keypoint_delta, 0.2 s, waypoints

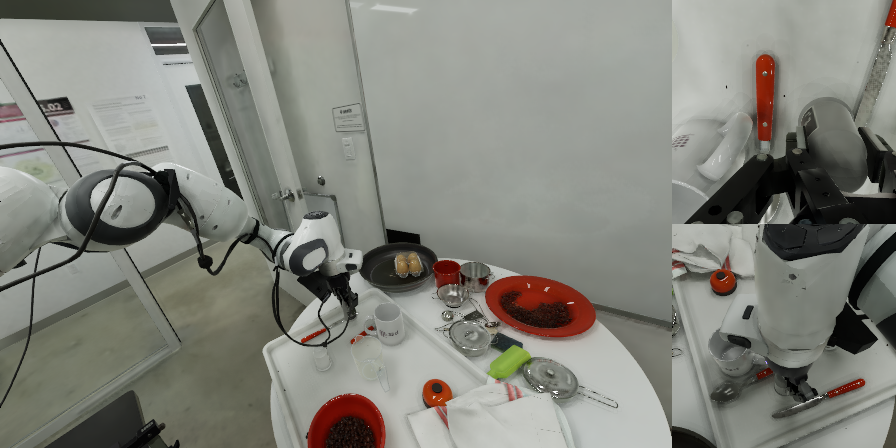R -86 581 685, 6 100 5, -57 -1 82, 41. Camera 666, -8 39 92, 98 21 0

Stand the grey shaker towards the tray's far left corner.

R505538515480499530526500465
